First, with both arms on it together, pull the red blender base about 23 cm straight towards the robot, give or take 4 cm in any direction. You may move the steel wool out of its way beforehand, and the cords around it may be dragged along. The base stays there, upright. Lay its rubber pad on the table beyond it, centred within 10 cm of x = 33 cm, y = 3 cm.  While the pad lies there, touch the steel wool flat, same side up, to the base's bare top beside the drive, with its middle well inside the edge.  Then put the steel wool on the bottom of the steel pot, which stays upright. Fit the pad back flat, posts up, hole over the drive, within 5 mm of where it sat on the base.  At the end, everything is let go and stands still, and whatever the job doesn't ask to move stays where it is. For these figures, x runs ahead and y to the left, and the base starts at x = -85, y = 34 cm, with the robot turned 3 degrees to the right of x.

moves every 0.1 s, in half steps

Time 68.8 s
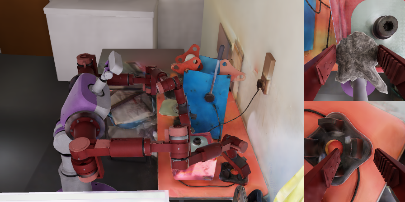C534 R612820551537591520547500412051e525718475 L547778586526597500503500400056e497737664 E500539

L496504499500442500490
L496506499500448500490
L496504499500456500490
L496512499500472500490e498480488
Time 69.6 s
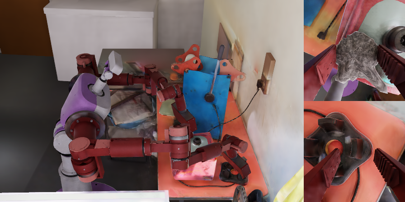C534 R612820551537591520547500412051e525718475 L546784585523597512543500410056e497733658 E500539

L500514500e500488510
L500516500e500484510
L502512502
L502506502
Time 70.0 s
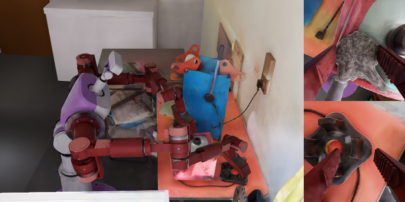C534 R612820551537591520547500412051e525718475 L546786585524596512543500410056e497732659 E500539

hold
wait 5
L500484500
L500466500
L488452510500504500490
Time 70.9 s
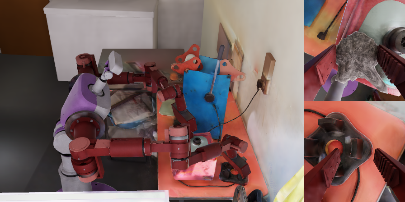C534 R612820551537591520547500412051e525718475 L546782586523597511542500409056e497730661 E500539

L475442518500506498490
L446460546501516494490e504472578
L422482569501524492490e503488610
L416502596503526492490
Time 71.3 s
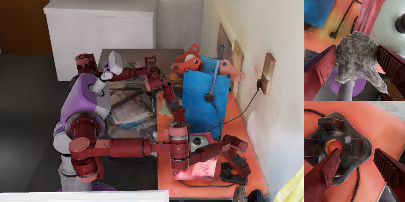C534 R612820551537591520547500412051e525718475 L533775596529595509529500404056e497727676 E500539

L414514608503530492490
L427524618503530494490
L440530624501528494490
L455530631496528497490
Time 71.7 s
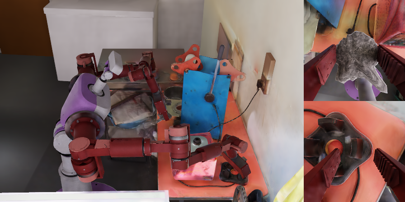C534 R612820551537591520547500412051e525718475 L518780621534594503507501400056e490735705 E500539

L469526635494528501490
L484522639491526505490e401584650
L494520643491526507490e385584638
L502518640493526505490
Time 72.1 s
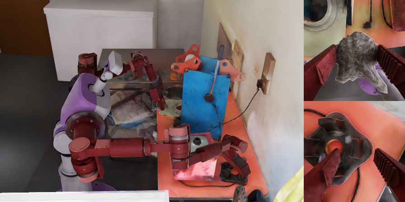C534 R612820551537591520547500412051e525718475 L515784650531595490484495401056e470750736 E500539

L508516641491526503490
L515512638494526499490
L522512643496524497490e383534562
L531512639498524498490e408526542
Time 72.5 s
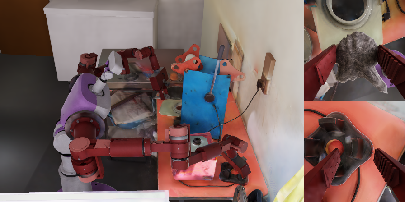C534 R612820552537591520547500412051e525718475 L520786680529594480462492408056e445757753 E500539

L537516636500524498490
L546522631504526501490
L553526626506526501490
L560536619506526501490
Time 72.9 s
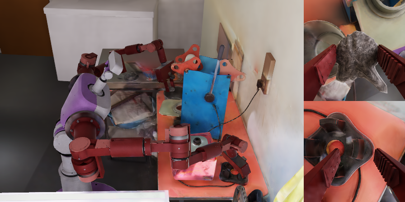C534 R612820552537591520547500412051e525718476 L530791707525594478444495418056e437758757 E500539

L565544612506524501490
L560544593506520499490
L552540577506516499490
L538530555506512501490
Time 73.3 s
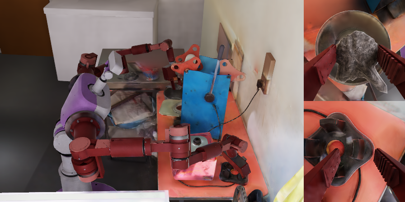C534 R612820552537591520547500412051e526718476 L541800726521595479432499427056e441758755 E500539

L524520536504508501490
L511510518
L503502505
hold
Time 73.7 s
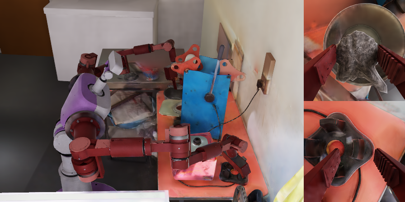C534 R612820552537591520547500412051e526718476 L544802730521596479430500429056e443758754 E500539

hold
hold
R500500500500500500488 L504512490
R500500500500500500488 L507526481502500502490
R504508501500500500495 L507552479505500505490
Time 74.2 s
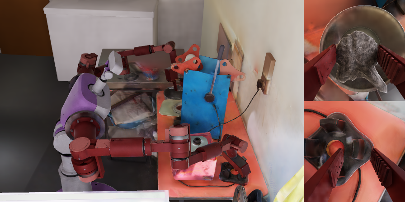C534 R612821552537591520547500412041e526719476 L545806727520596480430500429056e444759753 E500539

R508516503 L505570481507500507490
R510520504 L502576488507500507490
R509520506 L501580496507500507490
R507520505 L498566500
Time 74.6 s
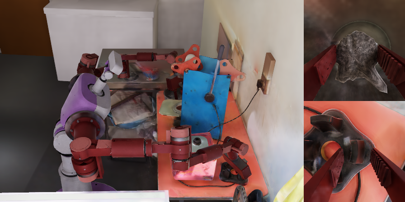C534 R614825552537591520547500412040e526722478 L545821725515598485430500429056e446763751 E500539

R507522505 L498550500
R508520503 L500534500
R505518505 L500524500
R504510503500502500471 L500512498500502500514
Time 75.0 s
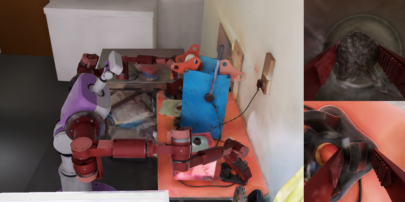C534 R615828553537591519547500412035e527725480 L546828725515598485430500429060e445765750 E500538

R502504502500502500471 L498504500500502500509
R500500500500500500482
R500500500500500500482
R500500500500500500482
